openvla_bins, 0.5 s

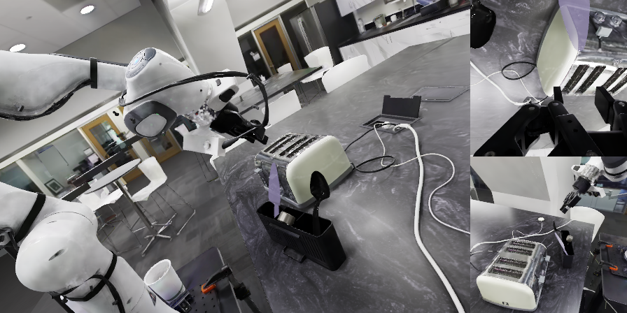R 60 -46 668, 67 35 65, -66 -12 74, 40. Camera 522, -47 -83 -30

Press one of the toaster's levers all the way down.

123 124 174 118 146 148 114
